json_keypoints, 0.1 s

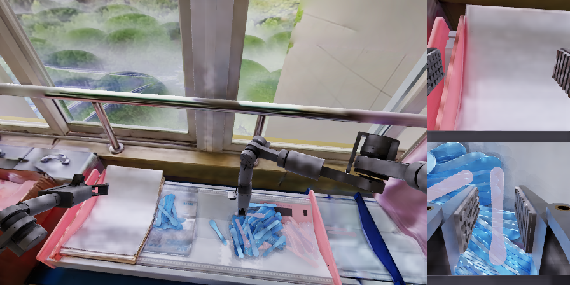R 474 -114 42, 3 -6 -100, 100 -7 3, 29. L 481 439 161, 72 0 -69, 0 -100 -1, 81. Base. Camera 58 4 808, 72 1 -69, 4 -100 3
{"right": {"points": [470.4, -106.8, 161.7, 449.3, -112.4, 41.2, 498.4, -115.8, 42.8]}, "left": {"points": [394.8, 438.3, 243.8, 481.1, 388.4, 160.2, 481.5, 488.9, 161.0]}, "base": [0.0, 0.0, 0.000]}

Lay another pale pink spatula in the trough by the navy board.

{"right": {"points": [470.5, -106.9, 158.7, 448.9, -112.5, 38.1, 499.1, -115.9, 39.8]}, "left": {"points": [394.6, 438.3, 243.7, 481.0, 388.5, 160.2, 481.3, 489.1, 161.0]}, "base": [-0.2, -0.1, 0.000]}
